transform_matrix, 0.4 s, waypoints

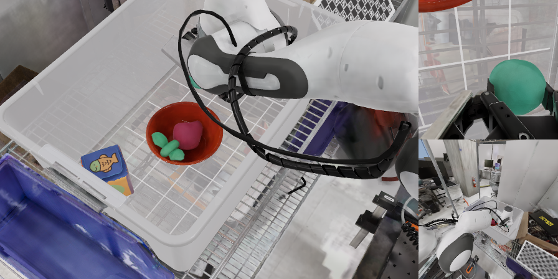R 840 -184 31, 31 -7 -95, 95 0 31, 55. Camera 385 388 840, 34 -45 -83, -80 -60 0
matrix: 0.018 0.949 0.314 0.840 0.998 0.004 -0.070 -0.184 -0.067 0.315 -0.947 0.031; gripper: 0.055

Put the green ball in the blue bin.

matrix: 0.020 0.964 0.266 0.836 0.997 0.000 -0.073 -0.160 -0.070 0.267 -0.961 0.135; gripper: 0.014
